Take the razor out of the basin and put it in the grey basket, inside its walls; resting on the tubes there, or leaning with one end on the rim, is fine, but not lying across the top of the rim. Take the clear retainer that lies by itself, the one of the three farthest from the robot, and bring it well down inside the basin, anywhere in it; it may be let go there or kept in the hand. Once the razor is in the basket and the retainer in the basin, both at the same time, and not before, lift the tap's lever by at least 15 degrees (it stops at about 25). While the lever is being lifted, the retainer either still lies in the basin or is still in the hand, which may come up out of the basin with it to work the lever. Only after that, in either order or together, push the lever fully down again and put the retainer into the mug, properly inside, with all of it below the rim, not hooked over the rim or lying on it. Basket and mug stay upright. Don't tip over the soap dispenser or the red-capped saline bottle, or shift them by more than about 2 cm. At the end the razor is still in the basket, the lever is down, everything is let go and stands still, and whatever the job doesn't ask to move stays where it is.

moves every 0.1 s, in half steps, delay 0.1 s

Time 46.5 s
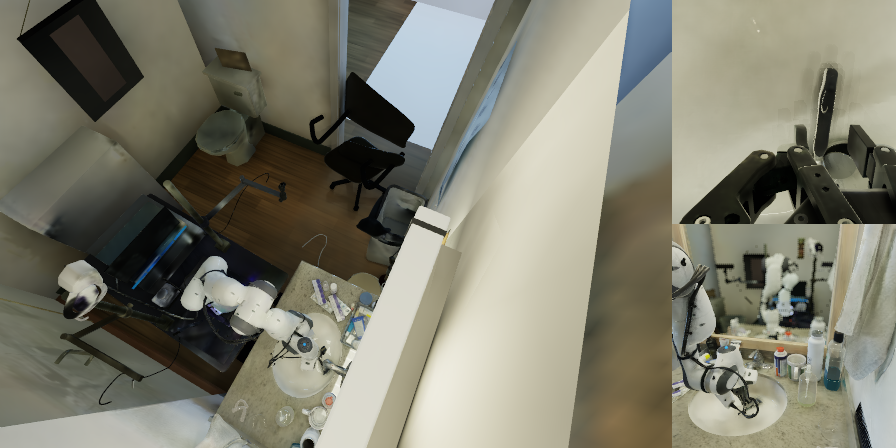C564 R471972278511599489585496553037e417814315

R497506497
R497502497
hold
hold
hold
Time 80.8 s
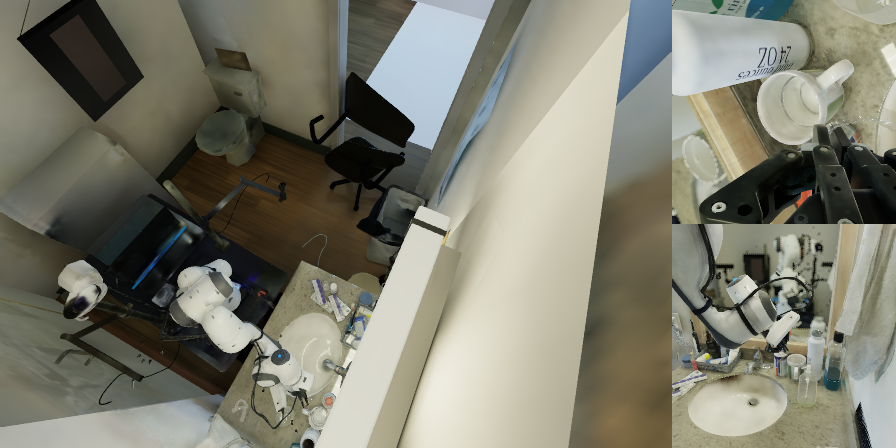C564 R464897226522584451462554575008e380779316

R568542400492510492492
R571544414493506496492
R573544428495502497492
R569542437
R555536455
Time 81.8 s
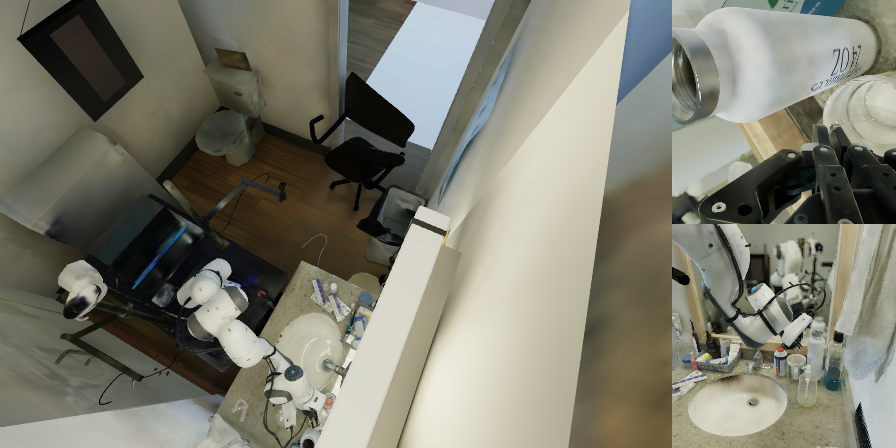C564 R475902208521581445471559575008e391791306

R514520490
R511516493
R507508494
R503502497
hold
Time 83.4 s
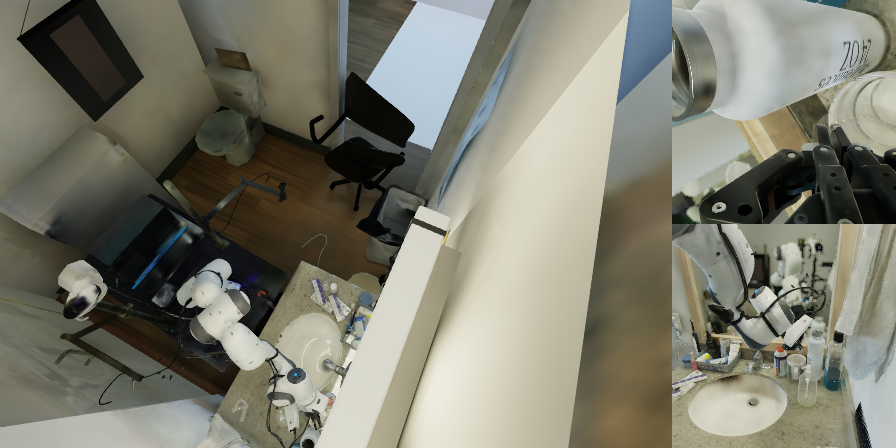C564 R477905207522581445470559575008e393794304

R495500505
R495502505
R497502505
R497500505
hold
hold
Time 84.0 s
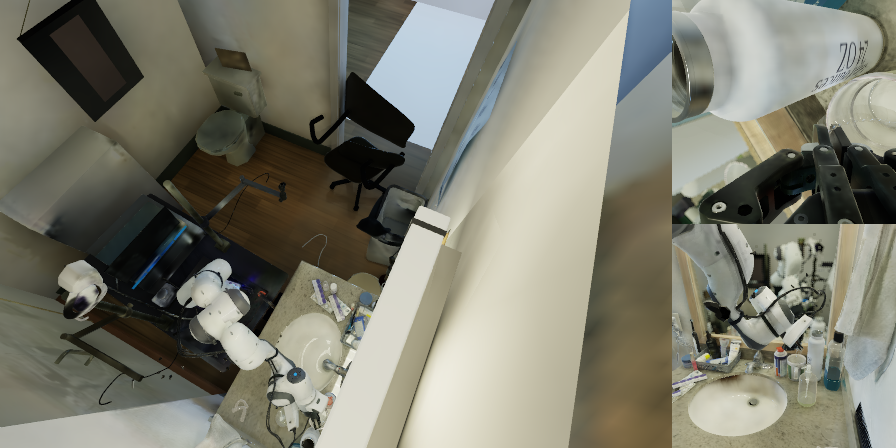C564 R477905207522581445470559575008e392794304

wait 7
R505512495
R510524489500498500493
R512538489
R513552486
R515560486
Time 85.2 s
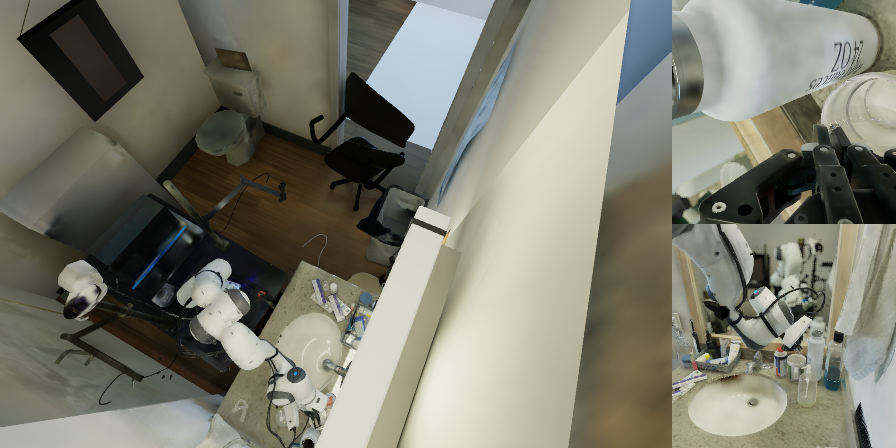C564 R476906208521581446469558575008e393794304

R516562483
R519562485497498495493
R521562486498498492493
R521554486498498490493
R521544486498498492493
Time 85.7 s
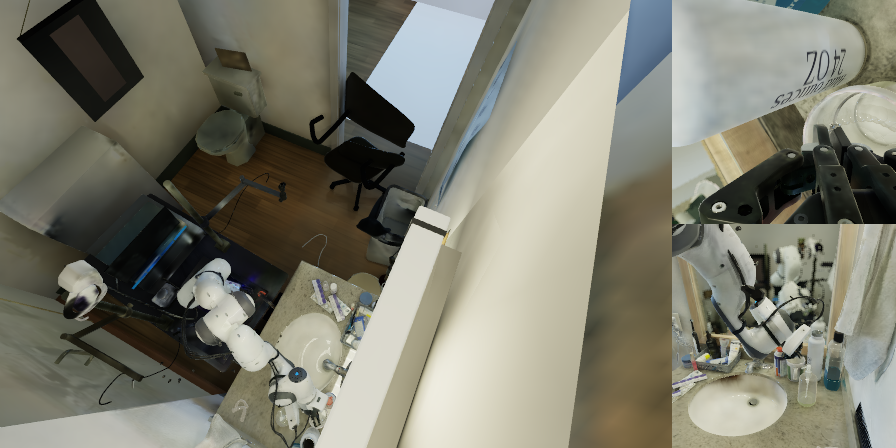C564 R475916208519582446467558575008e397798303

R521530486498498492493
R521520486498498492493
R521512486498498492493
R521510486498500492493
R521510486498500492493
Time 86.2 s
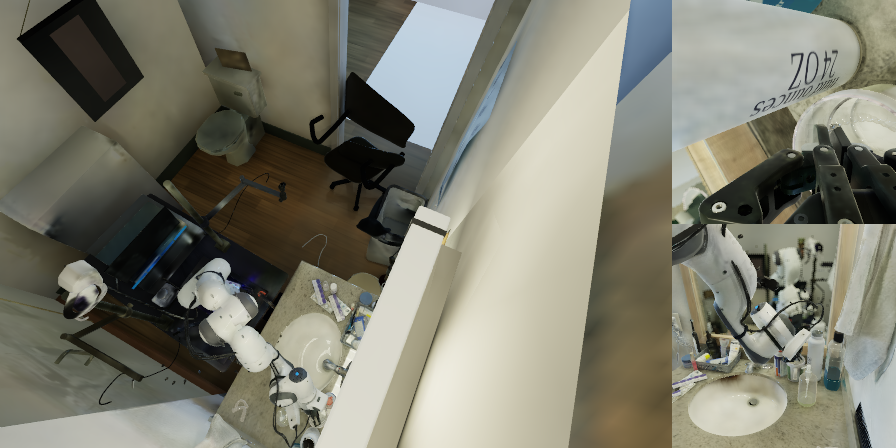C564 R475919208519582446467558575008e399801303

R521510486498498492493
R518510489498498492493
R512508491
R507506494
R505500497
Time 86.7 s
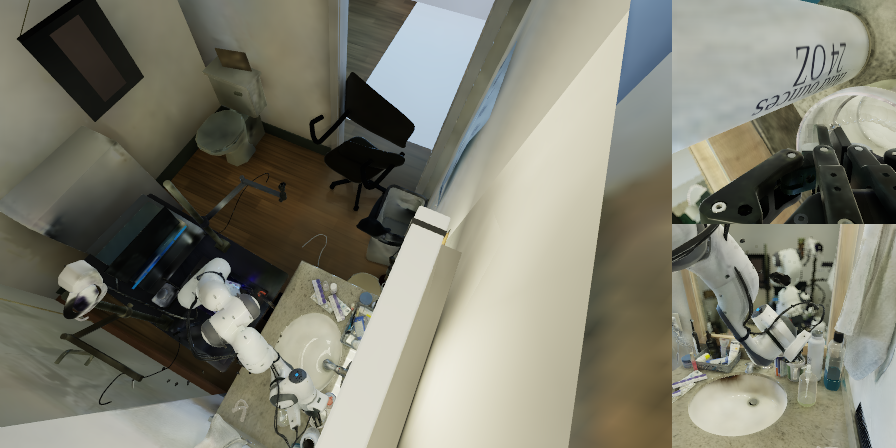C564 R477921207522580445468559574008e400803302

R504496499
R502494501
R500494502
R499496502
R497498503
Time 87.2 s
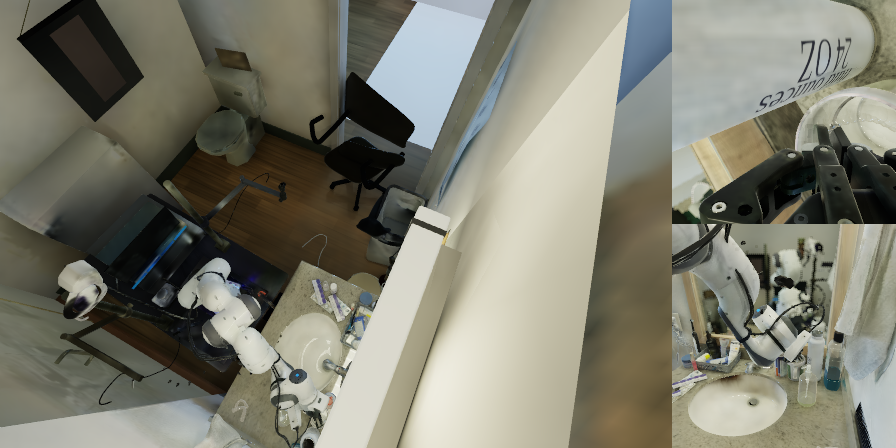C564 R478921206523580445469560574008e401804302

R497498503
R497498503
R497498503
R497498503
R497498503
R497498503
R497498503
R497498503
R497498503
R497498503
R497492503502500501515
R497486503502500501515
R495488503502500501514
R492494502502500501505
R490500500
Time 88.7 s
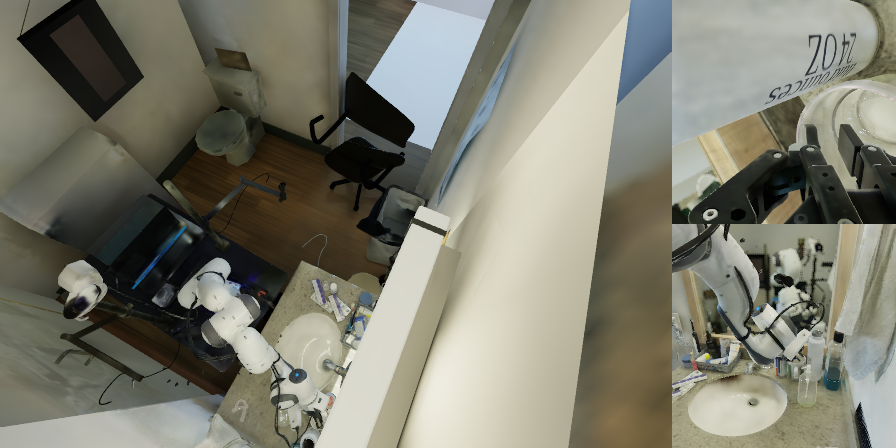C564 R479919206524580445469560574023e400803302

R490504502
R490506502
R492506502
R492504502
R494502501
hold
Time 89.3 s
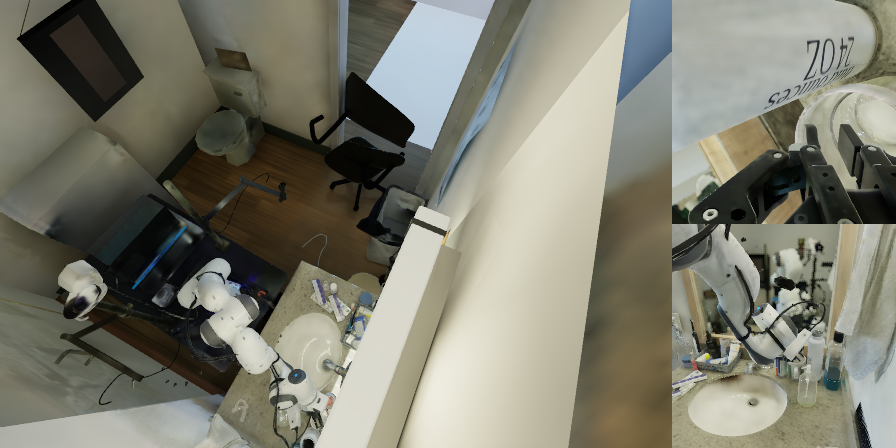C564 R478919206524580445469560574023e399802302

hold
hold
hold
hold
hold
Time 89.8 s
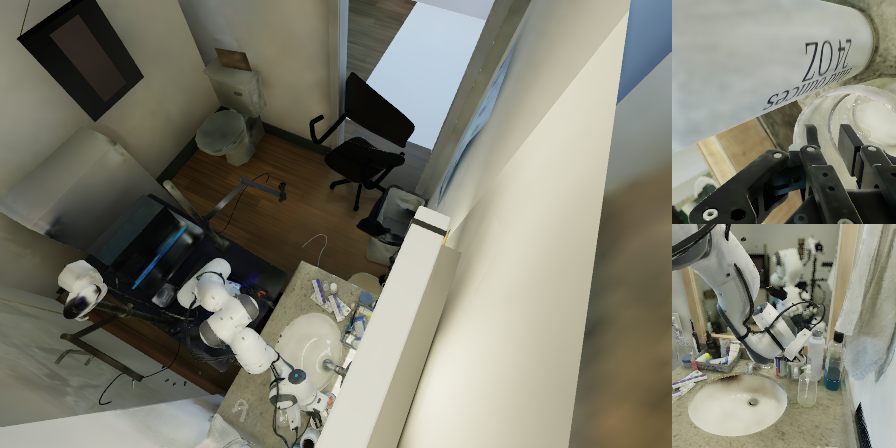C564 R478919207523581446469559574022e398802302

hold
R501474498
R502446500
R502422508500498502500
R501408518503494503500
R505402554512484507500
R513402585521476509500
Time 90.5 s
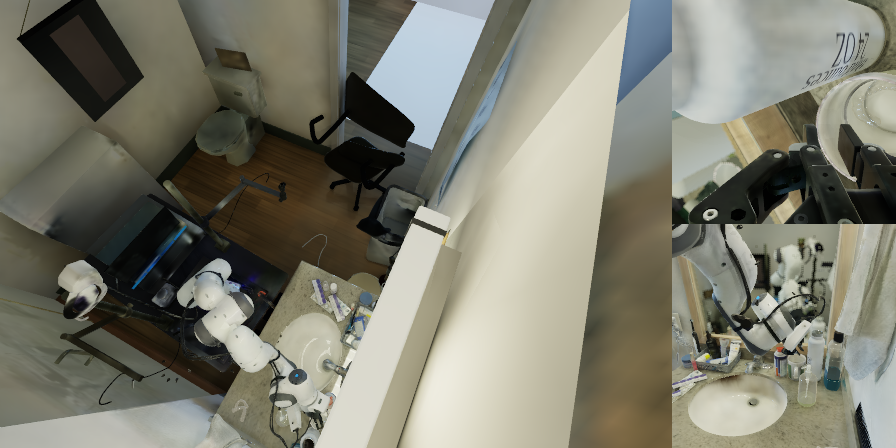C564 R479909207523581446467558574022e394797303

R532426618526468514500
R549448636528464514500
R561472645529462515500
R570486645528462514500
R571490637528464514500
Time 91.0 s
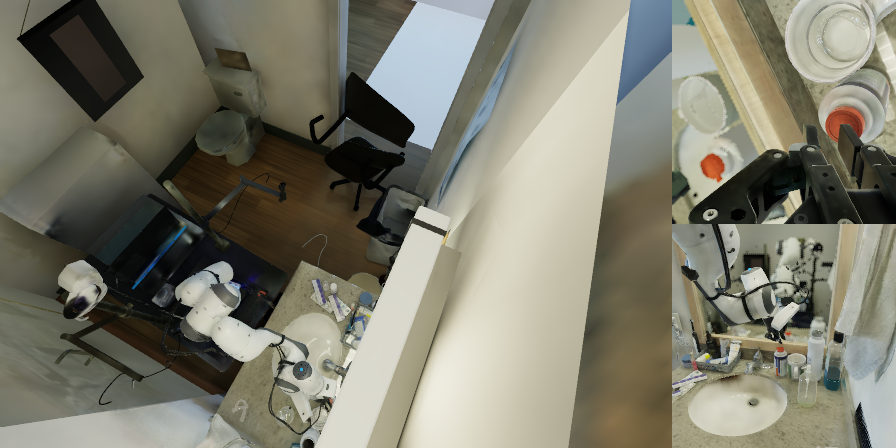C564 R488896231524591466447542574022e385787307

R573488626528464512500
R568490598523470511500
R566494574518476508500
R557516539513486503500
R553540514508494500500
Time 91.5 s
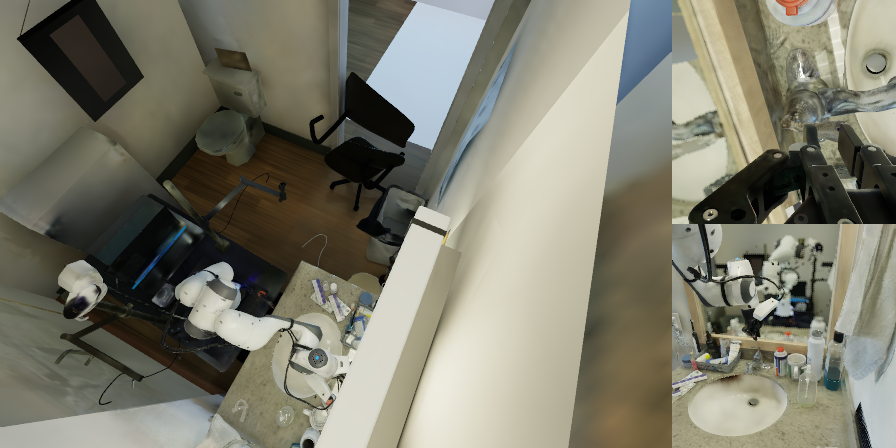C564 R499894257521597487428524565022e386786309

R542554494
R535560485
R529554474
R525548469497504495500
R519540468494504493500
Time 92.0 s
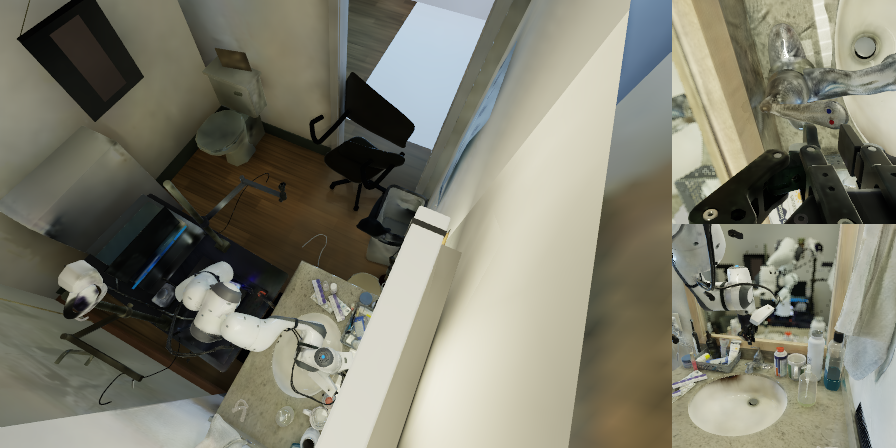C564 R501902263518598492426519564022e389789307

R512534472494504493500
R502534477494504493500
R494538483494504493500
R488540486494504493500
R486538487494506493500
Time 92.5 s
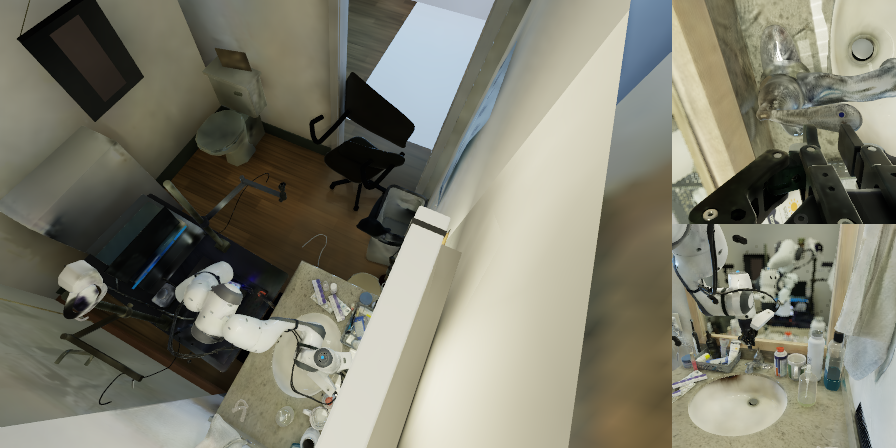C564 R500907263518598493425519564023e390791306

R490530484494506493500
R493524481494506491500
R499518480492506492500
R500516477492508494500
R500514477492508494500
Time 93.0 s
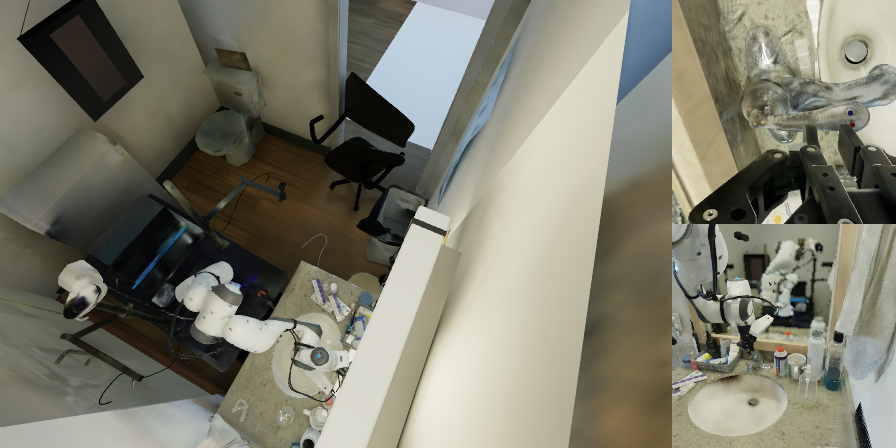C564 R497912265519598493425519563023e390791306

R500516477494508493500
R500516477494508493500
R500516477494508493500
R500516477495508495500
R500516477495508495500
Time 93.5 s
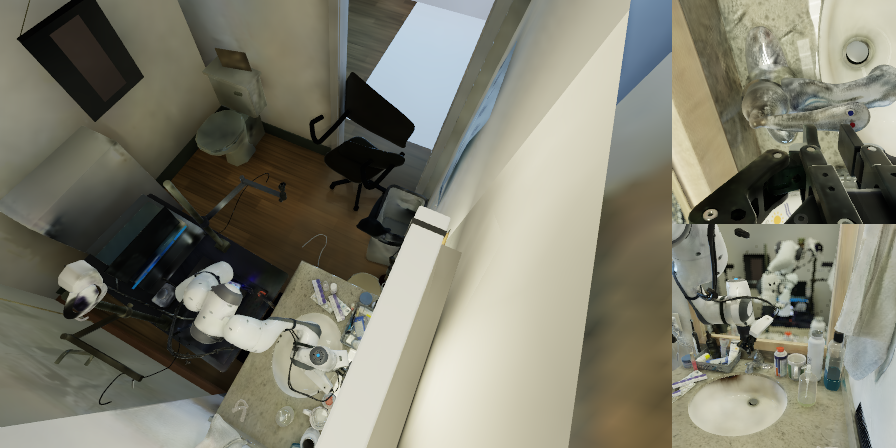C564 R497912265520598492425520563023e389790306

R500516477495508495500
R500516477495508495500
R500516477495508495500
R500516477495508495500
R499486480495508495500
R495456481495508495500
R481422488495508495500
R464392497495508495500
R446386507497508497500
R433392513496506499500
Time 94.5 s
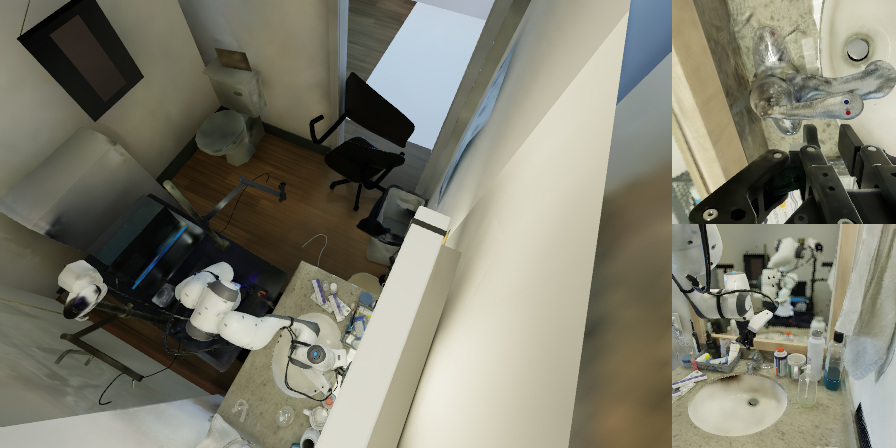C564 R496903265521597492426522564022e386786309

R435414512
R442434508
R461458500
R477476491
R490486486
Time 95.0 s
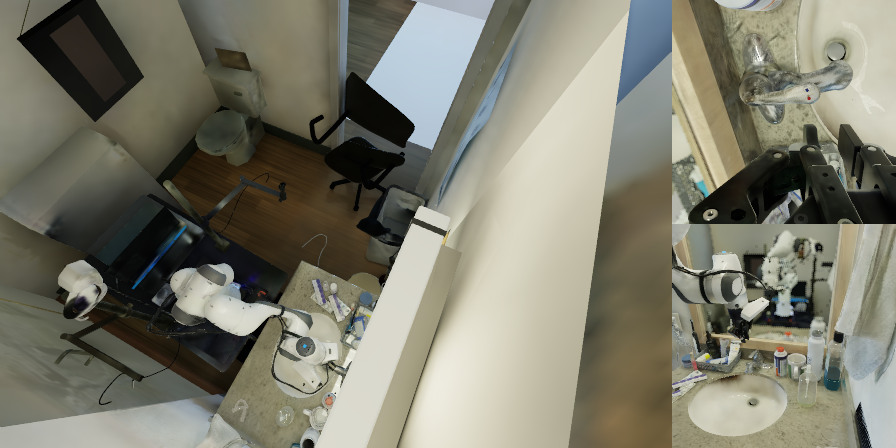C564 R486890270520597490426522564022e377776320

R500492484
R504492483
R506492482
R507492486
R510492491
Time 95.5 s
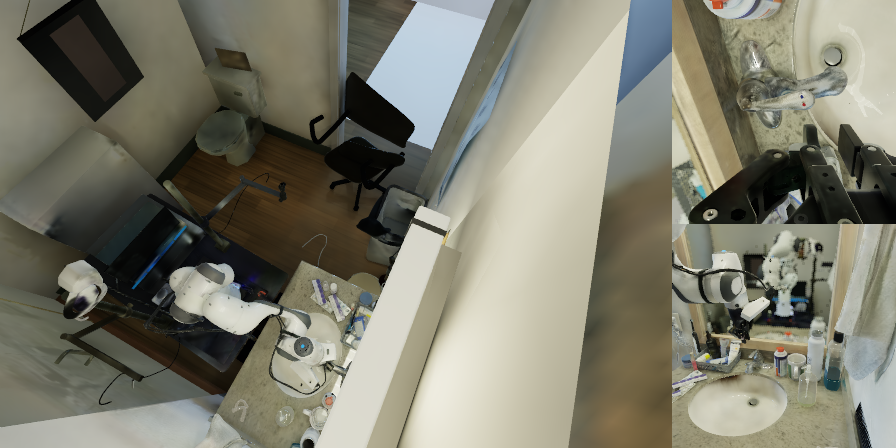C564 R484890269520597490427522565022e376775321

R511492495
R512496497
R510498498
R506502500
R504502501
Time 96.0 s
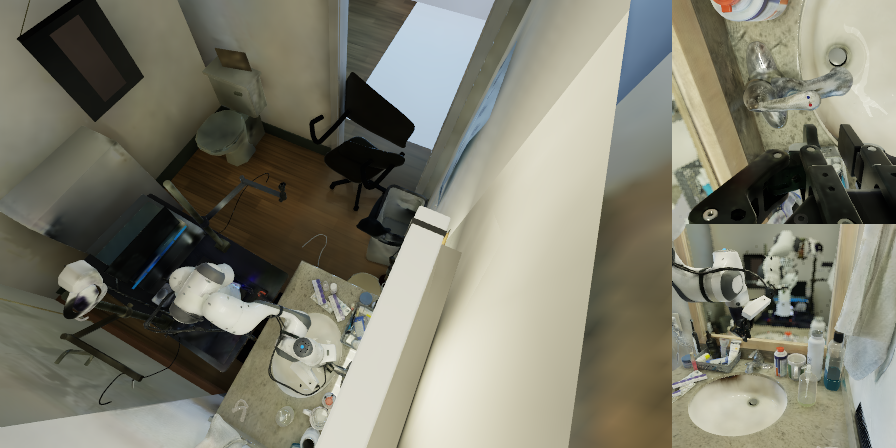C564 R485889268521597489428523565022e376775321

R504504501
R502504501
R502504501
R502504501
R502504500
R502504500
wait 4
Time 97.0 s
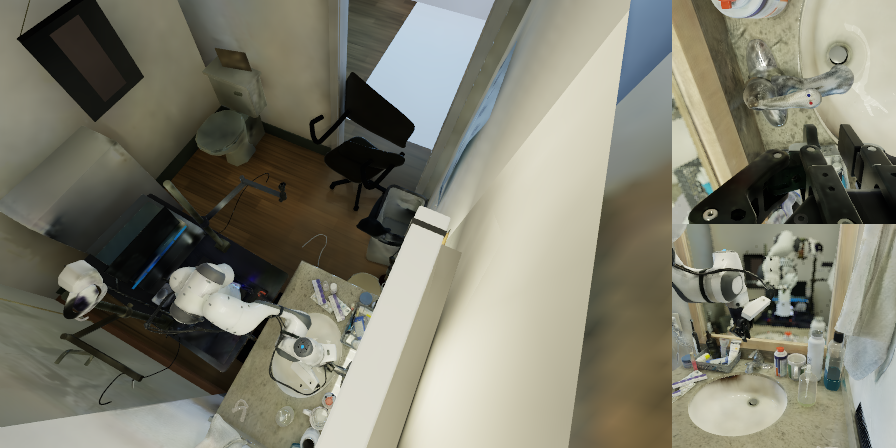C564 R486889268521597489428523565022e376775321

hold
hold
hold
hold
hold
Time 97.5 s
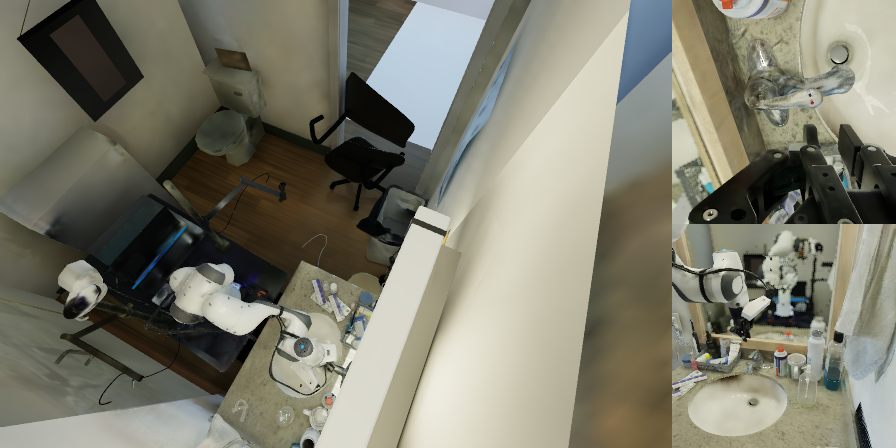C564 R486889268522597489428523565022e377775321

hold
hold
hold
hold
hold
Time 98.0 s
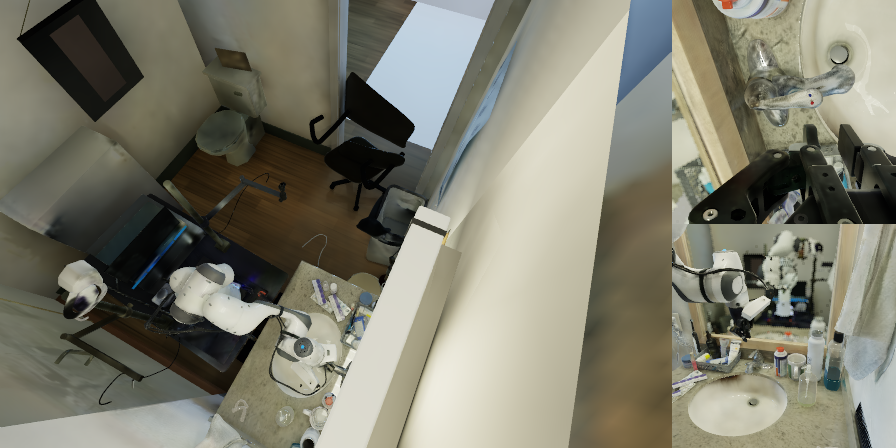C564 R486889268522597489428523565022e377775321

hold
hold
hold
hold
hold
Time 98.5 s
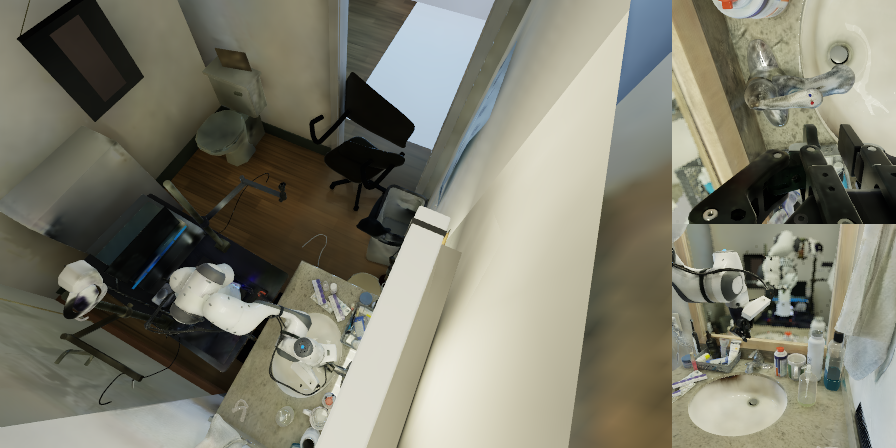C564 R486889268522597489428523565022e377775321

done
